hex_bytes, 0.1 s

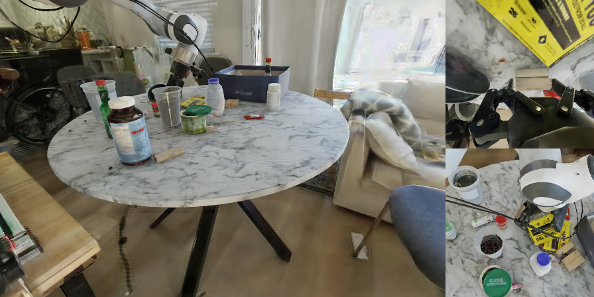R -241 249 910, -44 87 -20, 41 -1 -91, 88. Camera 284, -2 47 88, 100 4 0

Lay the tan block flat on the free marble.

8008008007FF8067F2526
